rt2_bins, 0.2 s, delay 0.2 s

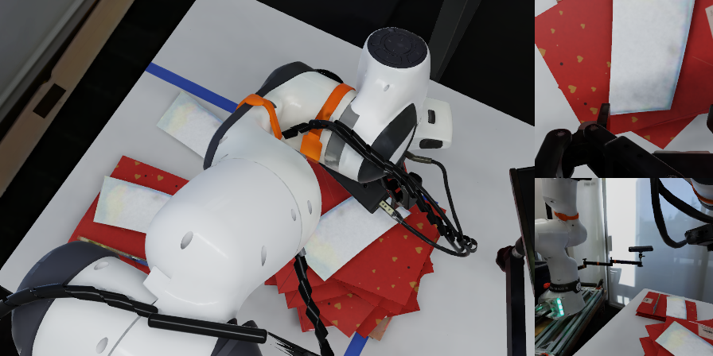R 512 -295 212, -8 -6 -99, 68 72 -10, 88. Camera 50 -183 1251, 40 5 -91, 12 -99 0

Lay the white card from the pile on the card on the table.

0 128 127 121 127 128 126 0
